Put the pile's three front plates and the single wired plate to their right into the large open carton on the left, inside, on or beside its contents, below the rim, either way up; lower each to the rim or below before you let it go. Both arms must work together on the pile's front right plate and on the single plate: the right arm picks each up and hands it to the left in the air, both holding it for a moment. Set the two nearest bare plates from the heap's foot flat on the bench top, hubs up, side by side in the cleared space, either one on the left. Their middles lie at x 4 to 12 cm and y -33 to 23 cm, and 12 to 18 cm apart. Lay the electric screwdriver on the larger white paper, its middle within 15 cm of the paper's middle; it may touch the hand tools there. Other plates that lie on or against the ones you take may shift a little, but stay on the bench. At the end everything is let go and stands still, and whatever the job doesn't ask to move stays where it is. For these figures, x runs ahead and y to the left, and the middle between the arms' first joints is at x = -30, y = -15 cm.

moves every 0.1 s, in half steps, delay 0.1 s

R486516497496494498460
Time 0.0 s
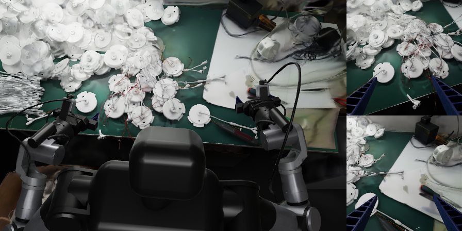C571 R579770367485558580598500518104e597743251 L417773353526559576595499468104e390744238

R472530494492490495460
R443558488485480491460
R421580486481470487474
R411594482477466486487
R409596482475466486500
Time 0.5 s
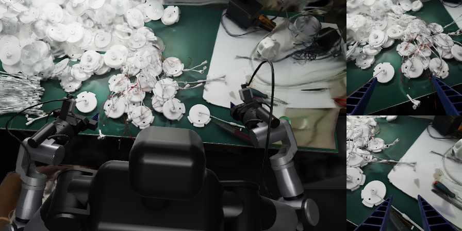C571 R563786364476570568592495538045e596745257 L417773353526559576595499468104e390744238

R407594483475468486500
R409592484477468486500
R423578485481472489500
R439564488483478491500
R461542493487484493500
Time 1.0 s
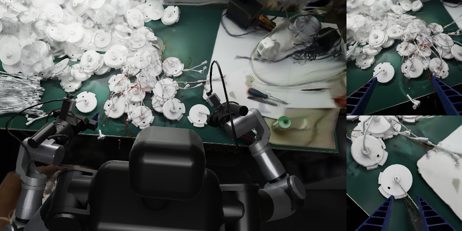C571 R542808360469584545578496562045e590748271 L417773353526559576595499468104e390744238

R476526496494490494500
R492512499
R498504498
hold
hold
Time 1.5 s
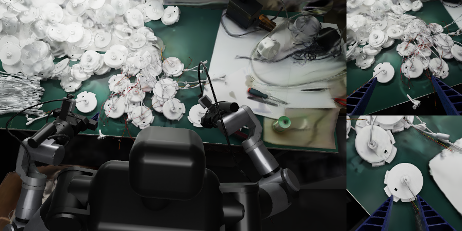C571 R538811360469586541575496565045e586750276 L417773353526559576595499468104e390744238

R495514510498500502500
R489526519496500504500
R482540527497500508500
R478548534497500508500
R484544523496502504500
R489532515
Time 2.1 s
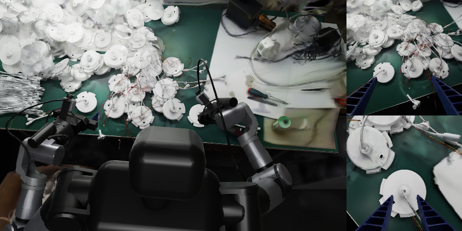C571 R535819366465585539575501566045e582751280 L417773353526559576595499468104e390744238

R495526508
R496522504
R498512502500500500460
R498504502500500502460
R498500502500500502470
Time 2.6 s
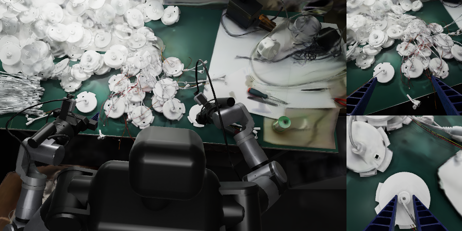C571 R533824367464585539576502565022e579753281 L417773353526559576595499468104e390744238

R500500500500500500479
R500500500500500500479
R500500500500500500479
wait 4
R500480498500500506490
R500462496501500510490
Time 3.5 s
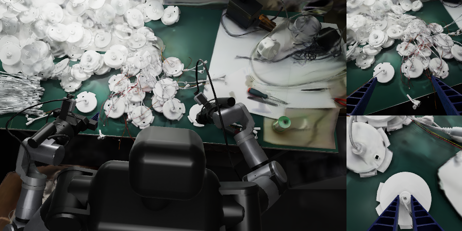C571 R533824367463585539576503565022e580752281 L417773353526559576595499468104e390744238

R496426494503500520490
R487400489504500532490
R461394489505500538490
R433402485505500542490
R403426485505500540490
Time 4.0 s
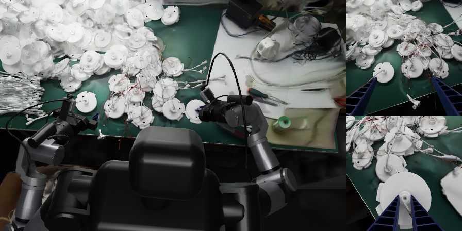C571 R524800364440569541571523566022e584752276 L417773353526559576595499468104e390745238

R389448488503502536490
R377462485503500536490 L516498497493498492460
R377472485503500536490 L532498494487496485460
R374476483503500536490 L563492489476496474460
R377478485503500536490 L585492484465492464474
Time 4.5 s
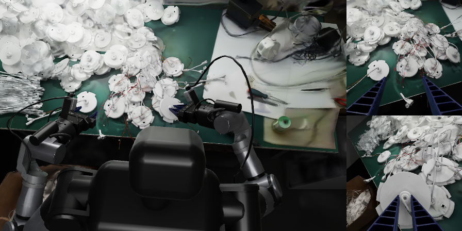C571 R493790361422544544561543566022e572759272 L424774351531564570595484473057e390746243

R381480484502500534490 L595488483465492462487
R385480486502500532490 L597488483465492460500
R405484487500500526490 L583490486470494466500
R425488489500500522490e476504508 L567492489474496472500
R452492495501500514490e501496514 L543496491483496481500
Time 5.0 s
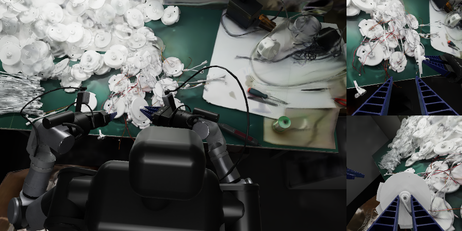C571 R466784358413520545548557567022e558765269 L446771347549570552584447491044e389750258

R470500496500498506490 L528498496489498489500
R486500499 L514500497494500494500
R496500498 L504500500
hold
hold
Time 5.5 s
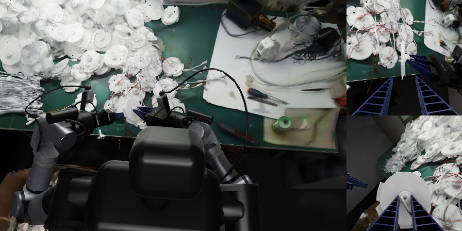C571 R462784357412518544546558568021e558764271 L450771346552570549582443494044e391752262

hold
L509516511
L518532523500498498500
L530542530
L534546532
L530536524
L521524517
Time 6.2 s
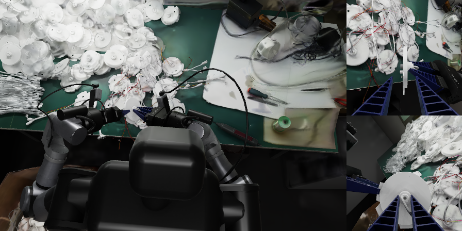C571 R462784357412518544545558568021e558764271 L456781353552569549581442495044e395755265

L511510509500500500460
L504502504500500500460
L500500500500500500471
L502498500500500498486
L502498500500500498486
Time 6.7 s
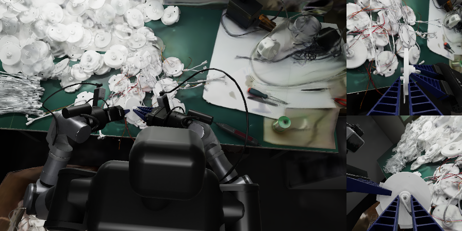C571 R462784357412518544546558568021e558764271 L457782354552570549582442495015e396756266

L502498500500500500486
hold
hold
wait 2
R498500500500500500523
R498500500500500500523
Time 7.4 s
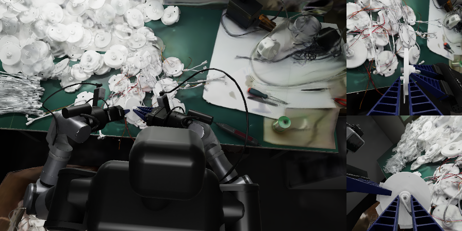C571 R462784357412518544545558568025e558764271 L457782354552570549582442495015e396756267

R500500500500500500518
hold
hold
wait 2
R506498496500500496500
R514494493500500494500
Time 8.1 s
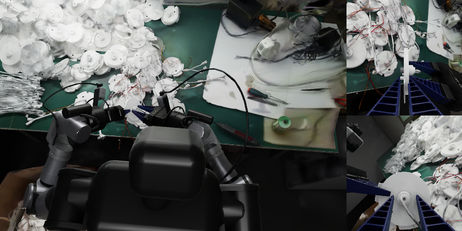C571 R463784357412519544546557568043e560764271 L457782354552570549582442495015e396756266

R531488490501502488500 L478508498498498504490
R547488489501502480500e556486500 L458516495496496506490
R561488490504502474500e562480502 L416518482491492515490
R570492491506502468500 L388518470487490519490
R574510501504502466500 L373506459489490521490
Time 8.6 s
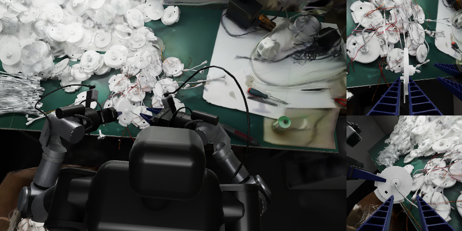C571 R475783353418536545557547567043e569761270 L442785351544576547586449502015e391751262

R575524513504502466500 L370498449489490521490
R570540521504504468500 L370492445487490521490
R564548525504504470500 L370492445487490521490
R564554525502504468500 L371492441489488521490
R564556525502502468500 L373492435487488521490
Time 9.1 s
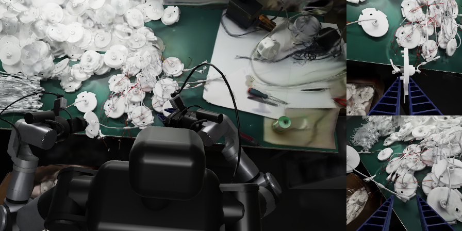C571 R492794357433558547570526567043e576758273 L409783337525587542593466514015e382740249

R558552526502502470500 L378492426486488523490
R558552524502504472500 L384494420488488523490
R550542521502502476500 L393496407487490521490
R545538517502502478500 L401496401485488521490e511446423
R535528516503502484500 L410498392486488523490e520444418
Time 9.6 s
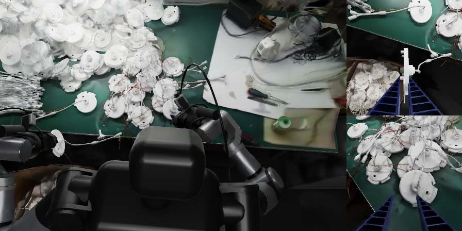C571 R505806362449571549574507566043e577756276 L380782315504594533596487526015e383730232

R527524512501502488500 L416498386486490523490
R521514513501502490500 L423510381486488523490
R515508509502500494500 L429520381486486525490
R506502506 L444552394484486525490
R504500506 L451578407482486527490
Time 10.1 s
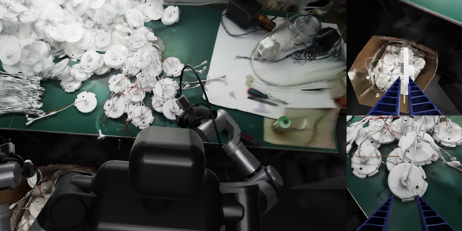C571 R509810363455575549575502566043e577756277 L360787286477595519592514537015e394725216

R504500506 L475608436484488523490
R504500506 L487626459485488521490
R504498504 L505638486487490519490
R502498504 L512640497487490517490
R502498504 L516642505487490515490e524584556
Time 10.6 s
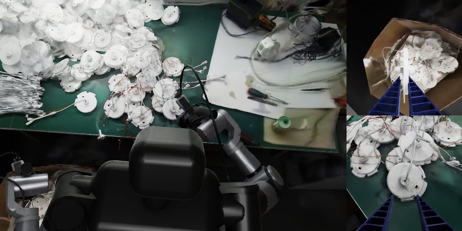C571 R509810363455575549575502566043e577756277 L354815276456590505582538543015e404736216

R502498504 L512640503487490517490
L512640503487492517490
L512640501485490515490
L510636499485490515490
L510634499487492517490
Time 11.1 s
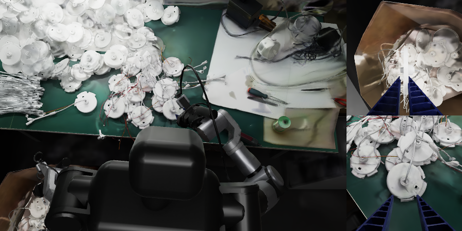C571 R509810363455574549575502566043e577756277 L356853278440580490569557545015e412757238

L510614495487492515490e513540619
L510592493487494511490e509526628
L496554498491498509490
L502534496494498504490
L499516492496500502530
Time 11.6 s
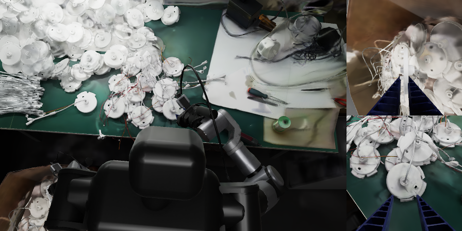C571 R510810363455574549575502566043e577756277 L357874279434572482560566545015e416765263

L502504494496500500530
L500500496498500500522
hold
L500500496
L500500496
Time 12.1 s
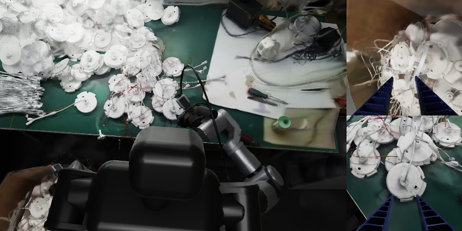C571 R510810363455574549575502566043e576756278 L357875278433572481560567544043e416765262

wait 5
R491512509 L502480502502502496500
R483524517 L504460504505504492500
R472536522498500500500 L505422512511506487500
R468544526 L505390520515510481500
R473538520 L508370529518512477500e445436380
R483532513 L512364533518512477500e443428402
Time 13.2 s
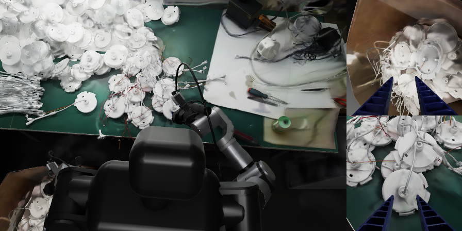C571 R504818370455574549576502565043e570757282 L360854280445583490573553544043e410758241

R489524509 L521368545518514477500
R490520505 L528374550520514474500
R494512500498498500460 L533382564520516474500
R496504498498498500460 L539390571518516475500
R496500498500498500471 L548406587520516472500
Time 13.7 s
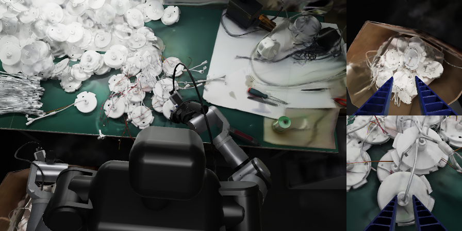C571 R503821372455575549576503565020e567757284 L369824294468594511588525540043e398744228

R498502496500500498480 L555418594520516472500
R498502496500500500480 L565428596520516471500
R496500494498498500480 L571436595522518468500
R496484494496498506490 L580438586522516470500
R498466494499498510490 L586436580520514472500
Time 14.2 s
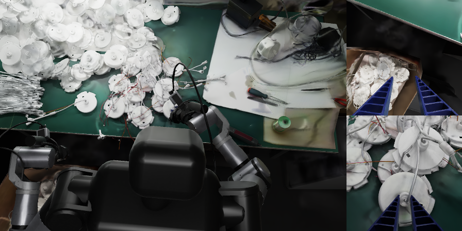C571 R502821370453575547575505566020e569757284 L388806317499595531596492528043e391742235

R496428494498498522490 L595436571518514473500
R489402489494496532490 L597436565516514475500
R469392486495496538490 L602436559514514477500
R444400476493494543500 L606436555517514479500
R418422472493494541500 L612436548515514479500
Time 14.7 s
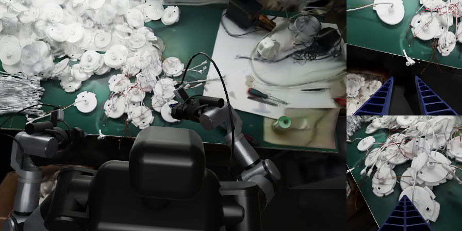C571 R494798366431559541566531568000e574755283 L414790334526587542593466513043e389746244

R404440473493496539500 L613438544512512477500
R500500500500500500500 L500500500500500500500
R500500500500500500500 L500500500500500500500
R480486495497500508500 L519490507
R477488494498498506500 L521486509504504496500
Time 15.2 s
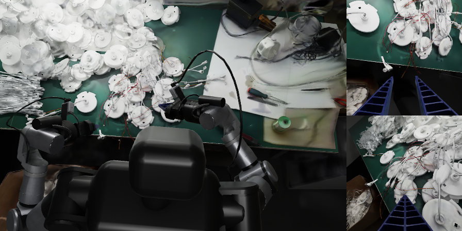C571 R485792364423551539561541568000e573756282 L425784338533583545591459509043e390749250

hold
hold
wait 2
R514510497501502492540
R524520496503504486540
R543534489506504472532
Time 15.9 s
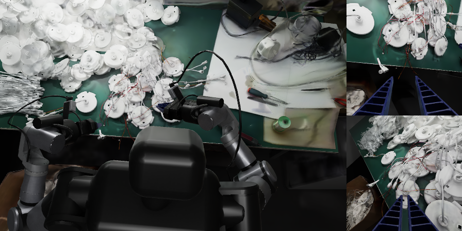C571 R486792363425552540563539568021e572756282 L426784338535582545590458508043e390749251

R559548486509504459513
R565550481511504455500
R565552479511506455500
R553544484507506463500
R539536485506504472500
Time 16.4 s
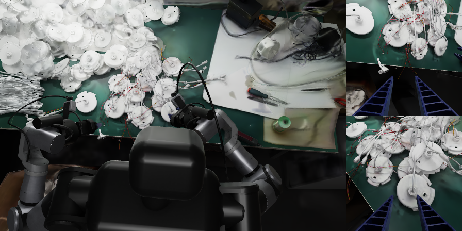C571 R503805361451572549575506566043e576756278 L426783338535582545590458508043e390749251

R525522490505502482500
R511514489501500490500
R506504498
hold
hold
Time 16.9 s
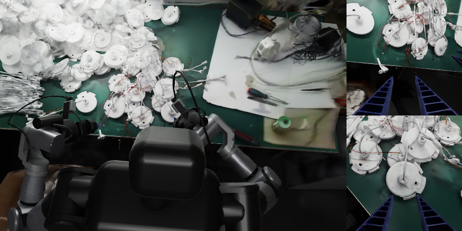C571 R508809359462577552576494565043e575757276 L426783338535582545590458508043e390749251

hold
R491512509
R481524517
R472536528502500498500
R469544536
R474540528
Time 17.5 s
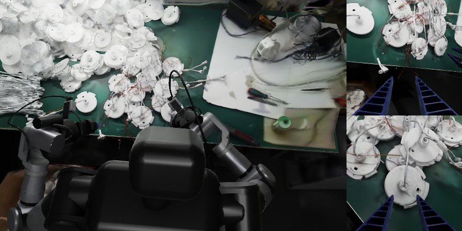C571 R503816364462576552576494565043e570758279 L426783338535582545590458508043e390749251

R485532519 Le488490499
R491524513 Le488488499
R493520511
R496510506500500500460
R498502502500500500460
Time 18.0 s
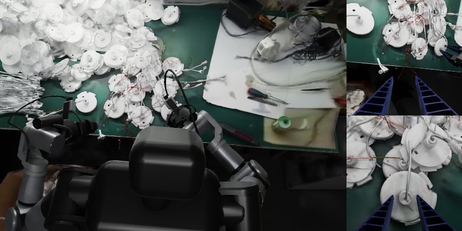C571 R501822368462577552576494564029e566759282 L426783338535582545590458508043e389748251

R498500502502500500471
R498500502500500500480
R498500500500500500480
R498500500500500500480
hold
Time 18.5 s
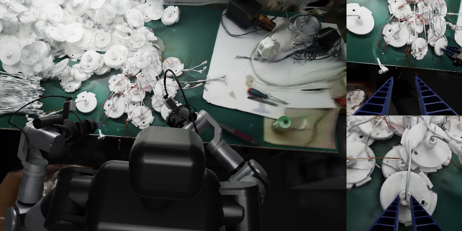C571 R500822368463577552576493564020e567758282 L426783338535582545590458508043e388748251

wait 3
R500478496499500508490
R500454494497498516490
R491412493494496532490
R479382487491494549490
R451382485492492555490 L519492507502502498500
R422396481492494555490 L535482512506504494500
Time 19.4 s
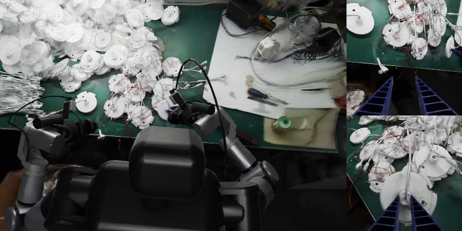C571 R495803364440566545572520567020e573756281 L427783339535582545590457508043e389748252

R396422477492494553490 L566464521509508487500
R380442477494494551490 L588452528513510481500
R394464478491494541490 L586452528513512483500
R412476480492494533490 L572460525511510485500
R443484490496498522490 L549472517507506489500
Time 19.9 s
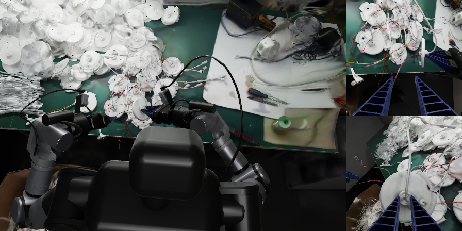C571 R466785358413533536549554568020e566760280 L446773345549572549584445496043e391752259

R465492492497500512490 L533482510503504492500
R486496499 L516490505
R494498500 L504496502
hold
hold
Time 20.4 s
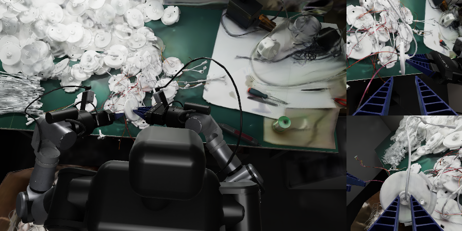C571 R462785357411530536546558567020e562761279 L450771346553570549582442494043e393753262

R498496500
R500496500
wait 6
L511516511
L522534521
L532544524
L536546527
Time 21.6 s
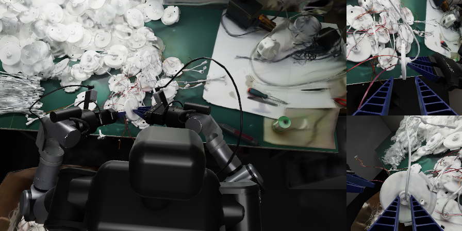C571 R462784357411529536546558567020e562761279 L453777350552569549582443494043e395755263

L530536522
L521524517
L511512509500500500460
L506502502500500500460
L502500500500500500472
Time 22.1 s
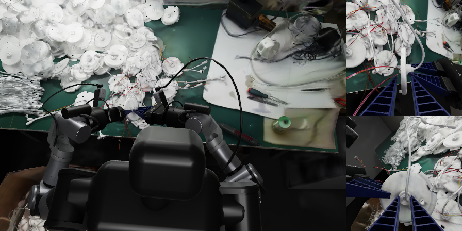C571 R462784357411529536546558567020e562761279 L457783354552570549582443495015e399758266

L506496498500500500485
L506496498500500500486
L506496498502502498486
L506498498
L506498498
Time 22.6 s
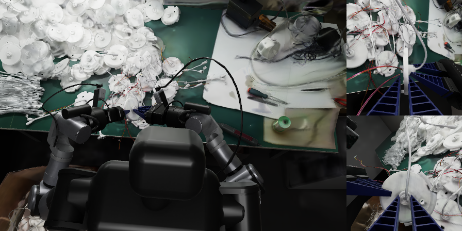C571 R462784357411529536546558567020e562761279 L457783354552570550582443494015e399758266

L506498498
L506498498
L506498498
L506498498
L506498498
L506498498
R498502500500500500524 L506498498
R498502500500500500524 L506498498
R498502500498500500519
R498500496
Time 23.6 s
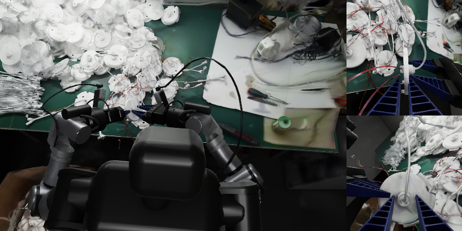C571 R462785358412529536547558567042e562761279 L457782353552569549582442494015e399758265

R498498496
R496498496
R496498496
R511492491496504496500
R529486488493512490500
R559478488488524479500 L478508500498498506490
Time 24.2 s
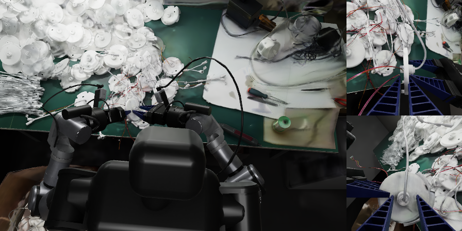C571 R465784356414534539552558563043e563761278 L458782353553569549581442494015e398757265

R583472488482534471500 L456514499495496510490
R593476505482540471518 L415528490491492517490
R598490519480542469518 L389536484487488521490
R599506533478542470510 L370540479485488521490
R596512547480540469500e496480556 L368538477487490521490
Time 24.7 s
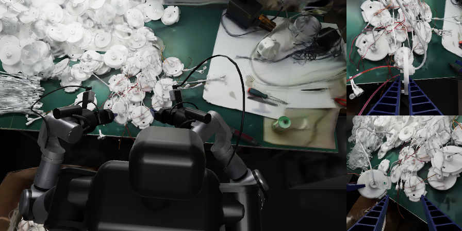C571 R488783357443562554582550529061e566761277 L440788351542578547588452502015e393754262

R598522549480542467500e495474567 L364540472486486523490
R600524549479542465500 L365538468484486525490
R593526537476542468500 L372536451484486527490
R590526532476542468500 L377536437484484529490
R589526518478542468500e493458565 L390536420484486527490
